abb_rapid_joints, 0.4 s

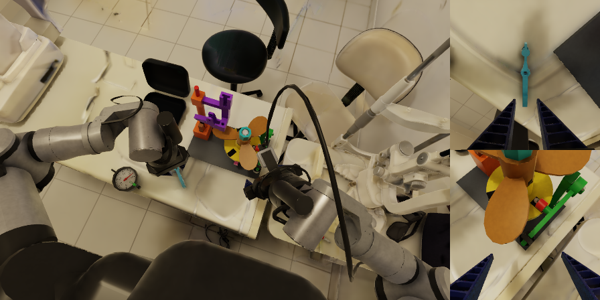R joints -46 -50 43 -134 -46 83 -56, 354 -61 104, 42 37 -83, 68 -73 2, 103. L joints -48 68 -46 -121 77 88 -17, 288 208 59, -2 -3 -100, 71 -70 1, 34. Camera 163 0 786, 32 10 -94, 31 -95 0
T_ROB_R: MoveAbsJ [-45.8,-49.9,42.8,-134.0,-46.0,82.8,-56.0], vmax, fine, tool0;
T_ROB_R: g_MoveTo 102.6;
T_ROB_L: MoveAbsJ [-47.6,68.0,-45.9,-121.3,76.9,87.8,-16.8], vmax, fine, tool0;
T_ROB_L: g_MoveTo 33.8;

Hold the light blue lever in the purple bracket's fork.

T_ROB_R: g_MoveTo 103.2;
T_ROB_L: MoveAbsJ [-48.6,66.6,-47.8,-122.4,74.6,89.4,-17.8], vmax, fine, tool0;
T_ROB_L: g_MoveTo 34.1;
